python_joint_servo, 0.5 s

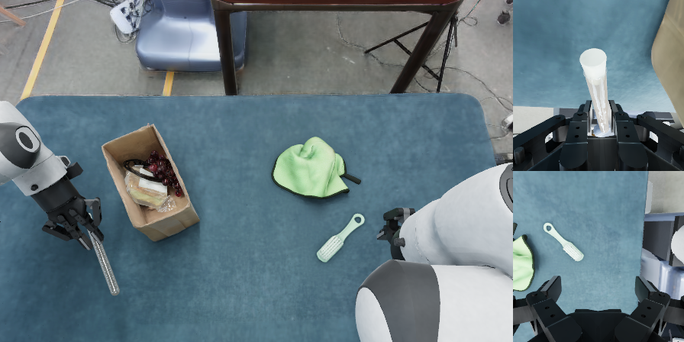R joints 0 -40 -1 -154 1 112 45, 324 -252 305, -3 2 -100, -100 2 3, 85. L joints 6 27 13 -114 -15 94 -40, 403 338 111, -60 -40 -70, 43 -89 13, 19. Camera 252 -38 876, 39 0 -92, 1 -100 0
right.servo_j([-0.004, -0.705, -0.013, -2.694, 0.011, 1.962, 0.787])
right.gripper.move(0.085)
left.servo_j([0.105, 0.476, 0.233, -1.982, -0.267, 1.646, -0.692])
left.gripper.move(0.019)

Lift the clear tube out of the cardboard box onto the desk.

left.servo_j([0.086, 0.579, 0.257, -2.060, -0.235, 1.829, -0.762])
left.gripper.move(0.000)
